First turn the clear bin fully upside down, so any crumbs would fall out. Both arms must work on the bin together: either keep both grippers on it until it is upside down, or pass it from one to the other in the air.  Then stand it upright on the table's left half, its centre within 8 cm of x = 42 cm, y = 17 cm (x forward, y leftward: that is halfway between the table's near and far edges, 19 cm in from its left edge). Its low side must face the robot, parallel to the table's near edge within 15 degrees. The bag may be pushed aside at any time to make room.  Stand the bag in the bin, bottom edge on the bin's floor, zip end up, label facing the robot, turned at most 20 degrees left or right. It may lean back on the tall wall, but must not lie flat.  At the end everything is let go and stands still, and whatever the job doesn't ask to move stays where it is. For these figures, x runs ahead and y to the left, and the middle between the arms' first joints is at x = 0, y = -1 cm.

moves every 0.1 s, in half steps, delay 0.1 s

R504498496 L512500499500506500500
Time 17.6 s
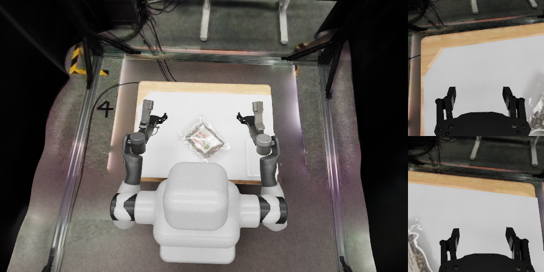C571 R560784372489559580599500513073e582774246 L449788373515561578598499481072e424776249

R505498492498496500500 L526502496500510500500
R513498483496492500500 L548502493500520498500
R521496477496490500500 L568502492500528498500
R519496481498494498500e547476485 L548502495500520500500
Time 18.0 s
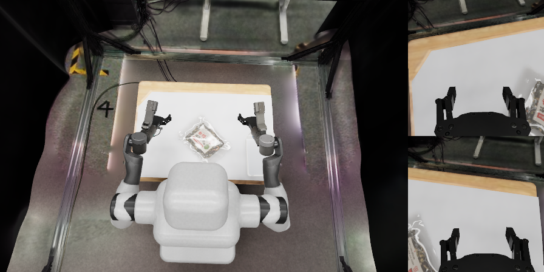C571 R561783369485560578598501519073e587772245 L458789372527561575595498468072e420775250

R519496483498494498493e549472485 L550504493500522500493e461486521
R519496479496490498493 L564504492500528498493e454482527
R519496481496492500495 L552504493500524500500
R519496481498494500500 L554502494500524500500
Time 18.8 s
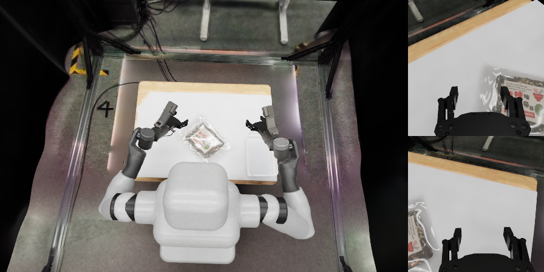C571 R568782361476564573595502530064e604759238 L483790368552560560578495437064e410770261

R519496481496494498500 L554502494500522500500e479482543
R519496481498494498500e539452481 L552504495500524502500
R518496475496490500500e545442477 L566502492500530500500
R523498478496492498500 L552502495500522500500
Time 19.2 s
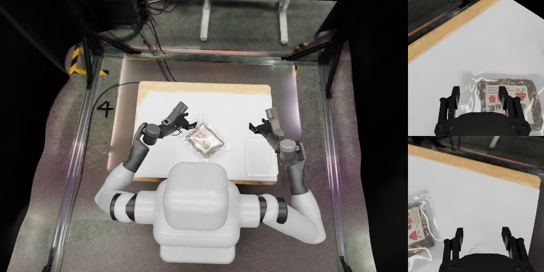C571 R571780357472565571594503535061e610753235 L494790366562560550566494425061e407768269

R519498481496492500494 L554502494500522500494
R519496477496492500494 L566504492500528498494
R521496481498494498500 L558500496500524498500
R521496481498492498500e523456484 L556502496500524500500
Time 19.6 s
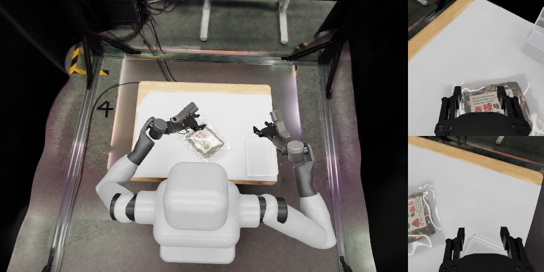C571 R574779353468567567591504540056e615745232 L506791364571560538551493415056e408766278

R521496477496490500500e523452484 L568500494502528498500
R519500481496492498500 L558500494502522498500
R519498481496494498493 L556502494500522500494
R521496477496492500493 L566502492500528498494
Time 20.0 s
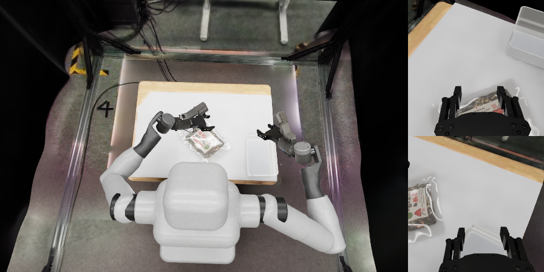C571 R577779349464568564589505546055e618738229 L518792362577559525535493407054e412764287

R521496483496492500500 L558500496500524498500
R519498483496494498500 L556502496500522500500
R519496481498492498500 L566502494500526500500
R517496483498492500500 L562502492500524498500
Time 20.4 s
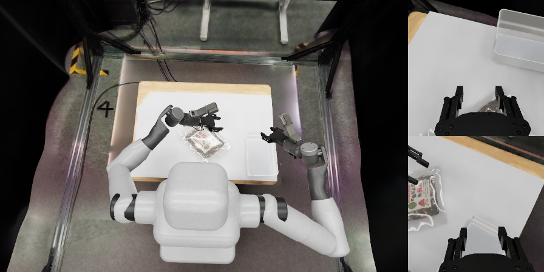C571 R581778345460570560586506551050e618735227 L530792360581558510517492402050e419761297

R513498489 L560508496500518500500
R507498491 L566514496500514500500
R505498492498498500500 L574512491500514498500
R504500496 L546510495500508500500
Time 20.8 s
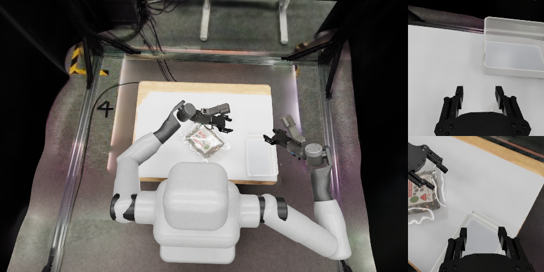C571 R583777342458570558584507553050e619733225 L544794358582557499504492400050e429759304

L538512497500502500495
L540514497502500500495
L544512493
L534512496
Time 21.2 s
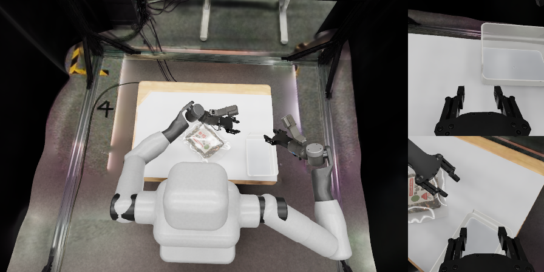C571 R583777342458570557584507554050e619733225 L552797357582557497502492400046e437759306

L526510498
L522506499
L518504499
L516504499
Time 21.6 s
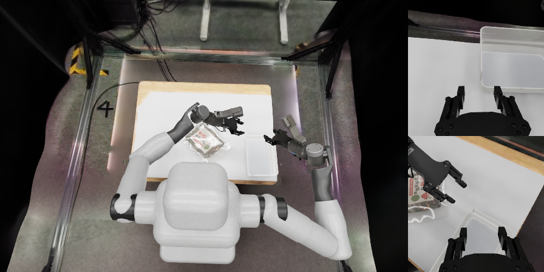C571 R583777342458570557584507554050e619733225 L557799356582557497502492400046e441759306

L514504499e509490511
L516504499e509488511
L512506501
L510504499
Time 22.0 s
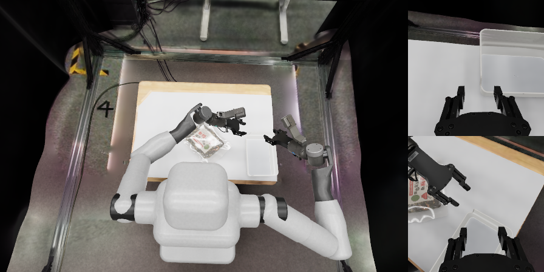C571 R583777342458570557584507554050e619733225 L560800356582557497502492400046e443758307

L506500500
hold
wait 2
L508506497500502500494
L516516493500502500494
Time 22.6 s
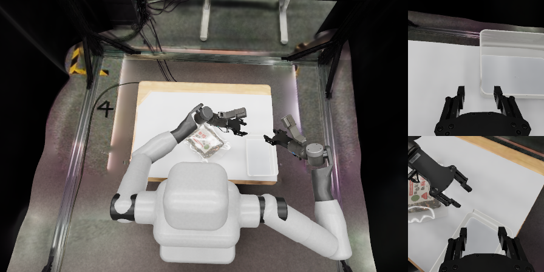C571 R583777342458570557584507554050e619733225 L561800356582557497502492400045e444758308

L531530490500500500485
L543540487498500500487
L545540485498500502486
L542536493498500502492
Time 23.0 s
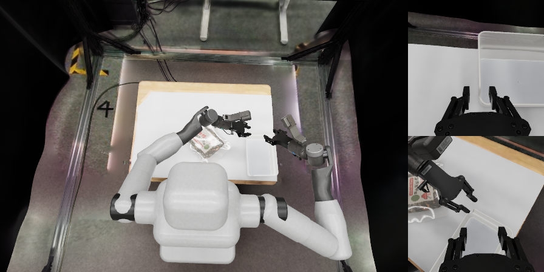C571 R583777342458570557584507554050e619733225 L568806355582557497501493400028e450758307

L530526496498500500493e533486508
L520518499e519486509
L506510502502500502478
L504502500500500500479
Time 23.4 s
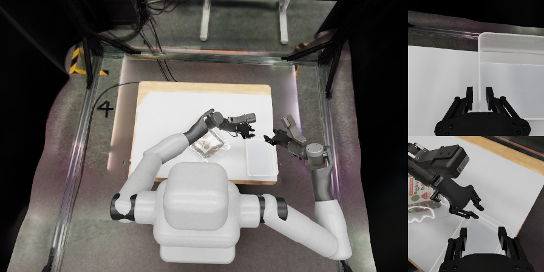C571 R583777342458570557584507554050e619733225 L574811354582557497502492400015e457756308

L500498500500500500490
hold
hold
hold
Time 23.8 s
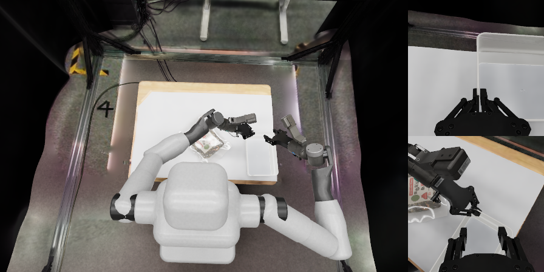C571 R583777342458570557584507554050e619733226 L574811354582557497502492400003e456756309

R498500502 L494486502e487488515
R494500506 L490472505e479484519
R491500513 L479454513
R489500515 L473440516502498500498
R491502513 L477440516
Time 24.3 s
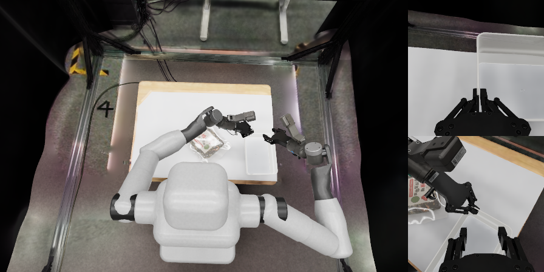C571 R582777343458570557584507554050e620733227 L571804355582558497502492400003e452754311

R491502515 L463456522500488498498
R489502517 L448468529500480498498
R489502515 L442478528500480500498
R489502515 L443482524498480498498
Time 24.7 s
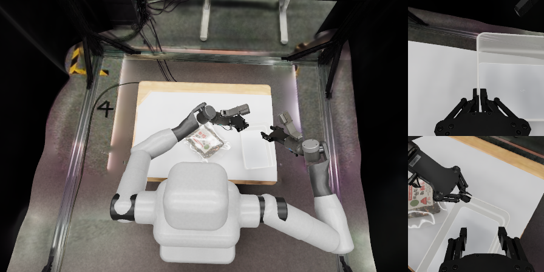C571 R580778346458570557584507554050e621732230 L562796360581558506512493401003e442755310

R489502517 L442484528500476498498
R489500517 L440492528500476500498
R489502515 L444488526498478498498
R489502515 L440486528498476498498
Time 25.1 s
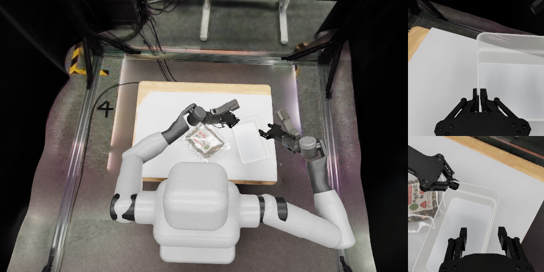C571 R578778350458570557584507554050e623732235 L549793367579558521530492405003e432759305

R489502515 L442488528500476498498
R489500515 L449490523500480498498
R491500515 L457492519498484500498
R493500513 L463494516500486500498
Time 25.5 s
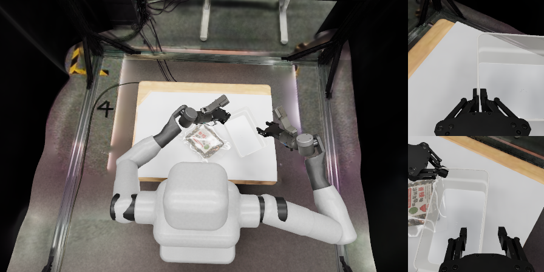C571 R576778352458571557584507554050e624731238 L539791373576557531543492410003e427761301

R495500510 L471494514500488498498
R495500508 L475498510498490498498
R496500504 L486498505
R496500506 L488498503500496500498
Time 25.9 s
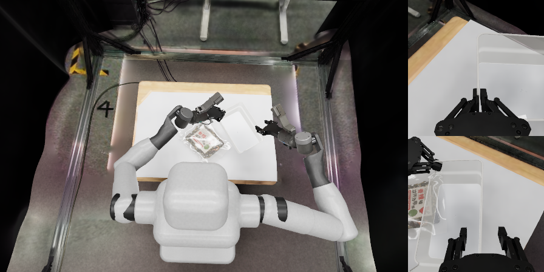C571 R574779354458571557584507554050e625730240 L533790376573557537550492414003e425762299

R495500510 L488498505
R493500511 L486498507500496500498
R493500511 L486498507500494500498
R495498508 L488498505
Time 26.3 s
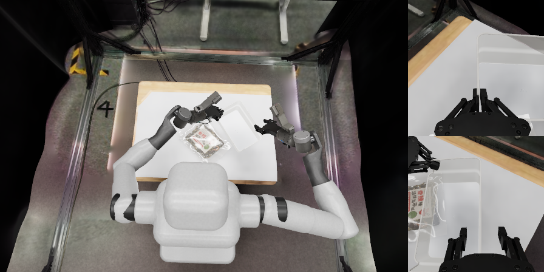C571 R573779355458571557584507554050e625730242 L531789377572557539552493415003e424763298

R497498508 L494500500
R495500508
R496500506
hold
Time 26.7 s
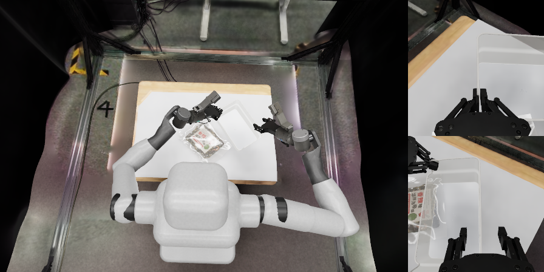C571 R572779357458571557584507554050e626729244 L530789377571557540553493416003e423763297

hold
hold
R494506506502500500490
R489514511502500498490
R483526515500502498483
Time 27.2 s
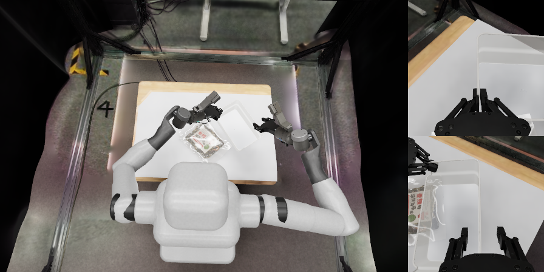C571 R572780358458570558584506554044e626729245 L530789377571557540553493416003e423763297

R481528519500502500487
R481524517500500502492
R485518517500500500492
R489516515500500500493
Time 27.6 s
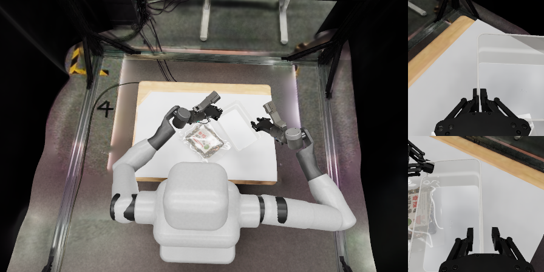C571 R568785361459570558585506553028e625732249 L530789377571557540553493416003e423763297

R491514511
R493512509
R491510509
R490510507500500500477
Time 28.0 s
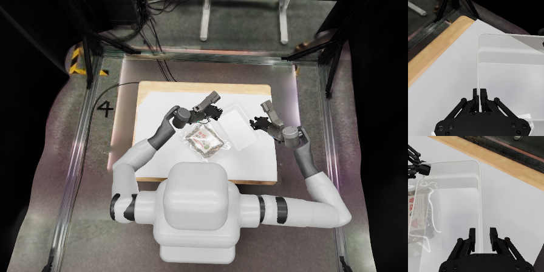C571 R567787364459570558585505553023e624736251 L530789377571557540553493416003e423763297

R492510507500500500477
R494510506500500500488
R500506506
R504504502 L504498498
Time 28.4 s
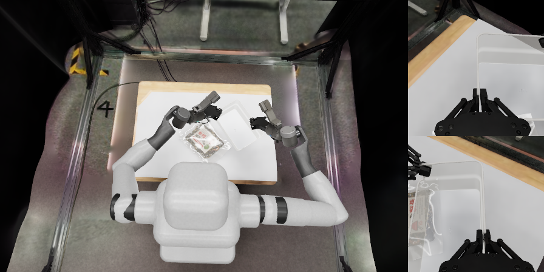C571 R565789365458570558584506554003e623738253 L529790378571558541554493416003e423763297

R504504502 L504498496
R504504502 L504498496
R504502502 L504498498
R504502502 L504496498
R504502502 L504496498
R504502502 L504496498
R504502502 L504498498500500498534
R504502502 L504498498500500498534
L500500502500498500525
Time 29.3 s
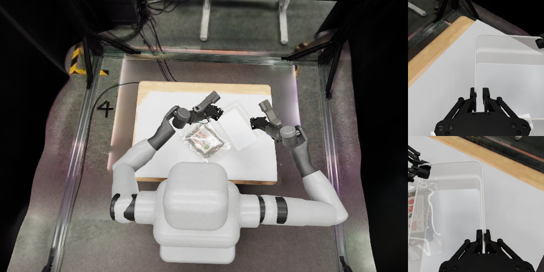C571 R566789365459570558584505553003e623738253 L530789377572557540553492416019e423763297

L492508507500498502507
L494506504
L494504504
L496504502
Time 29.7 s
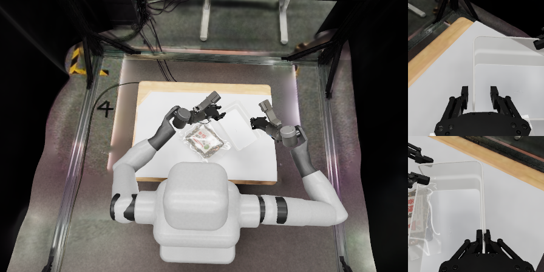C571 R566789365459570558585505553003e623738253 L530789377572557540553492416035e424763297

L496502502
hold
L492496497
L487492493
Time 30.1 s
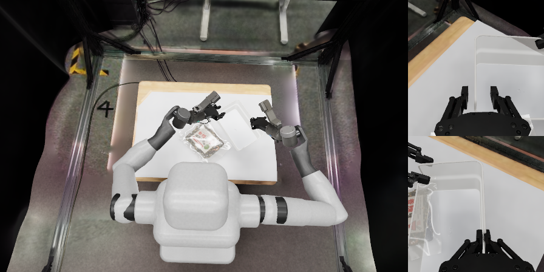C571 R566789365459570558585505553003e623738253 L530789377572557540553492416035e423763297

R500496502504498498498 L473478486
R500494502508498493498 L463470480
R502488504515496485498 L455466479498500500507
R503482508523492478498 L452468475498500500507
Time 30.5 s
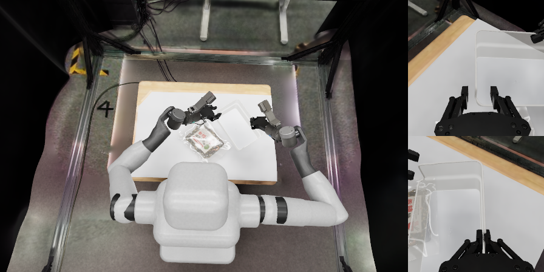C571 R566788366461569561584500554003e623737252 L524785374571557540554492416036e418763294

R501478510526490476498 L448476477494496496506
R501482508526490474498 L448486477487496493500
R500484506524490474498 L453498483483494491500
R500482506524490474498 L459504489481494491500
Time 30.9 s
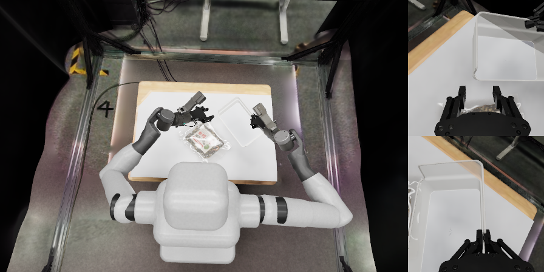C571 R566784368469563572578474557003e624734251 L513781369572558538555485418043e411762290

R500482506526490474498 L463510488481494491500e471490484
R498482506526490474498 L463510490483494491500e469488484
R498484506526492476498 L459514493484494493500
R500482506526492476498 L463512490481494491500
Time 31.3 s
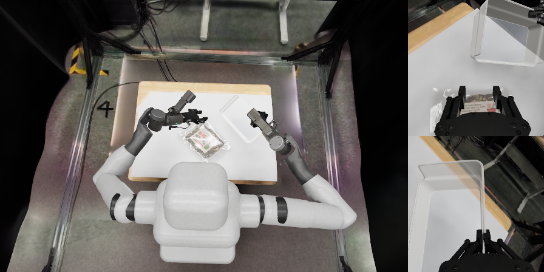C571 R567779371475552582567448553003e626731250 L506783367575558533556470423043e405761286

R500484506524490474498 L461512493481492491500
R501482508524490474498 L463512492481492491500e473486484
R501482508526490474498 L463512490481494491500e469480488
R501480508526492474498 L459514493484494493500
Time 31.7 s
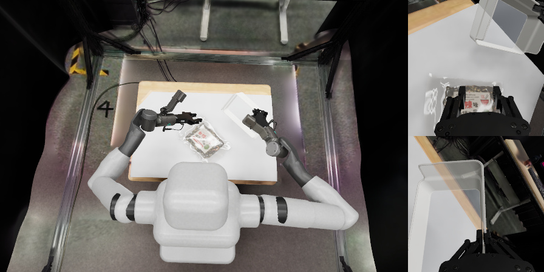C571 R567775373478540589551427545003e626729250 L499785365578556528557456431043e401760282

R500484506524492474498 L463510492483494491500
R501484508526492474498 L463512490481494491500
R501482508526494474498 L463512490481494491500e473480490
R500484506526496474498 L461512493481494491500e469474490
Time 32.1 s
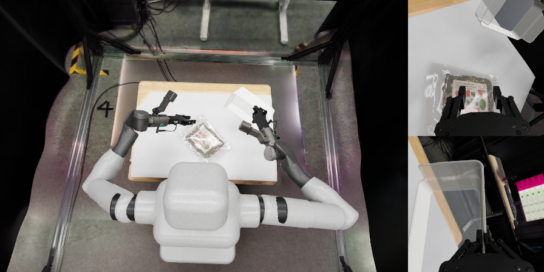C571 R567770375479525594533411531003e626729250 L492787363580554524556444440043e397757279

R501484508526498474498 L459514493482494495500
R501486508526498472498 L463510492482494493500
R500484506526498472498 L463510492481492491500
R500484506524500474498 L461512493481492491500e473474490
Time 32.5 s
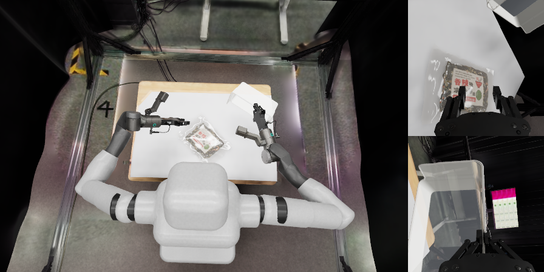C571 R566766376480510598513402512003e625733250 L484789361583553520555433451043e393754277

R500484506524500474498 L463512490483494491500e472468494
R498484506526502472498 L461514491484494493500
R500486504526504472498 L463512490482494493500
R498486504526502474498 L463514490482494493500
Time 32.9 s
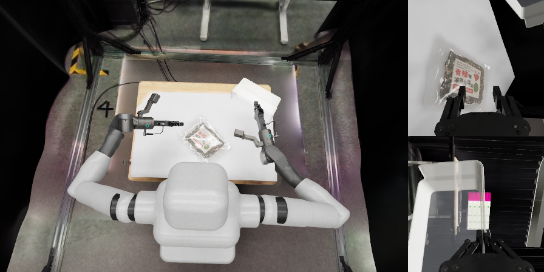C571 R566762377481495598492401493003e623737251 L477791359585550517552423462043e388749275

R498486504526504472498 L463510492481494491500e480474497
R498486504526506472498 L463510490481494491500e480470499
R496488502526506474498 L459514493484494493500
R498488502526506474498 L463512492483494491500
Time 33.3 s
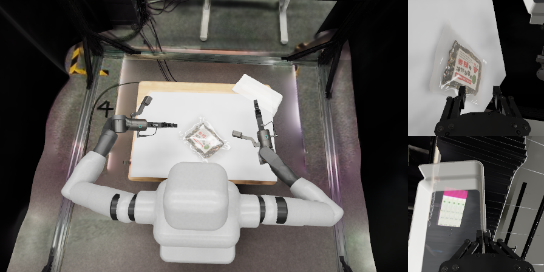C571 R565759378481479596472407474003e620742253 L470793357588546515548416475043e385745274

R496488502526508474498 L467526492481494491500
R496488502526510474498 L469538490482494493500e494488506
R496490500526510474498 L484552493488496495500e501496512
R496490500526510474498 L492558499494498498500
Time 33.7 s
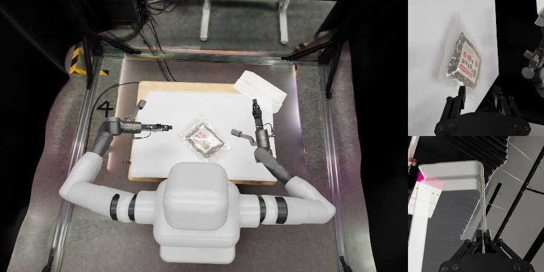C571 R564755378481462591451424458003e617748255 L463800355590542513544411488043e385745274

R498496500515506485498 L504536500
R498496500513504487498 L508530501
R498492498517506483498 L508532503
R498494500515508485498 L508534501
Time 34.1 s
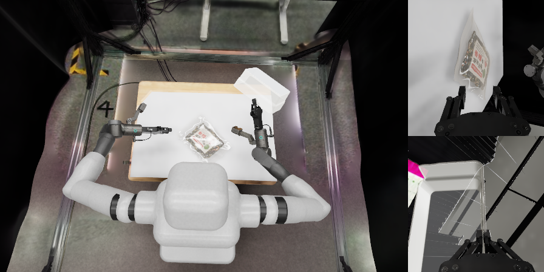C571 R563754377480454587441434452003e614751257 L463808355590542513544411490043e387746276

R496492500519508481498 L508524503e505500516
R494490500524510476498 L506518504e503496516
R500494500515506485498e478524499 L502510500
R498496500515506485498e476528496
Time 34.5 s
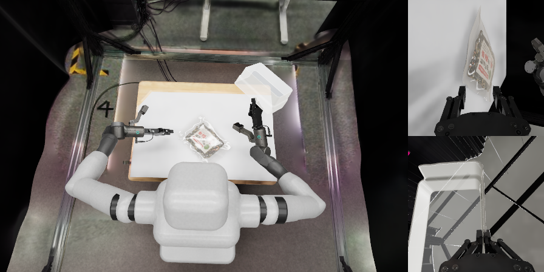C571 R561752377477445580430451447003e610756260 L464813355590542512544411490043e388747278

R502492498525512478498 L504498502
R498490500526512474498 L504498502
R498488502526512474498 L504498502
R498490502526512476498e462532506
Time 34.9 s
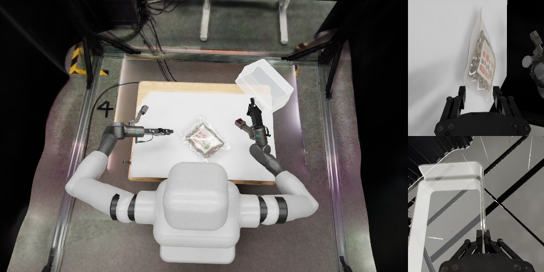C571 R561750376473435571419475446003e605760262 L464813355590542512543410490043e388747278

R496492500524510476498e456536503
R506496502517510485498 Le495488508
R508498501511508491498 Le495488508
R502496502506502496498 L496500498
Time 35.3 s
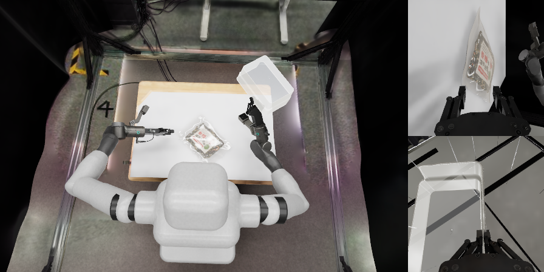C571 R559749376468430563415492449003e600765263 L465813355590542512543410490043e388746279

R502496502e489508493
Re489508491
R504502500
hold
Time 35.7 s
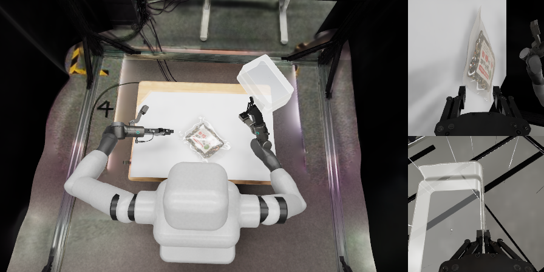C571 R560748377468429563415493448003e598766263 L464813355590542512543410490043e388746279

hold
hold
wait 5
L504510502
L510518503
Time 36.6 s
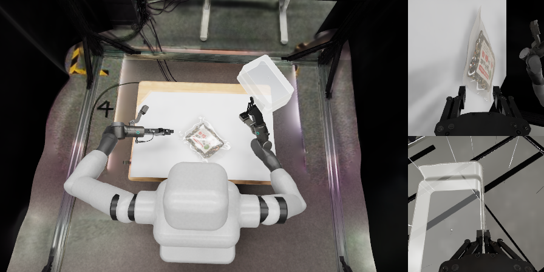C571 R560748376468429563415493449003e598766263 L464813355590542513543410490043e388746279

R502502500496498502498 L524532502
R504502502492496505498e480516475 L532542504
R506502502485492511498e484516463 L540532503
R514504503477492522498 L545518507
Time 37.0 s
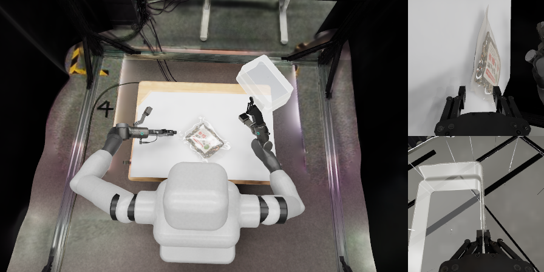C571 R560749377467432565416489446003e597767260 L469819356590542513544411490043e391750281

R512504503473488522498 L547506507
R508506503473486520498 L545500507
R508504501473486520498 L534496504
R508504501473486522498 L526496504
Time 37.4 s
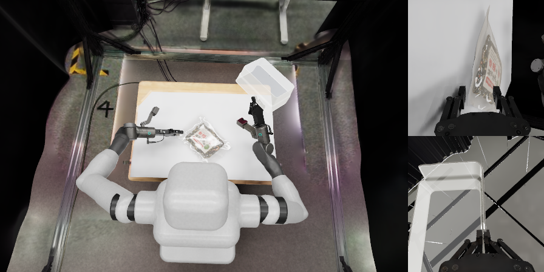C571 R562750378471441575425466444003e600765254 L477821357590543512544411490043e395753283

R508504503473486522498 L514498503500500500460
R508506503473486520498 L506498502500500500460
R508506501473486520498 L504496500500500498470
R508504501473486520498 L502496500500500498489
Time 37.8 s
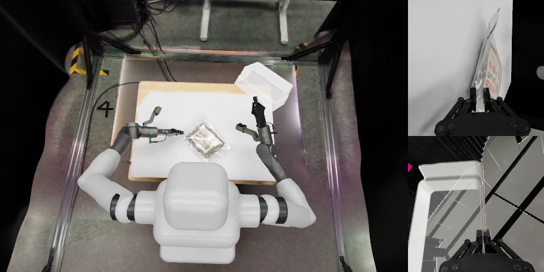C571 R565753379472454584439441447003e606760250 L480820357590542512543410490004e396754283

R506504504473486520498
R506504504473488520498
R506506502473488520498 L500502500
R504506502473486520498
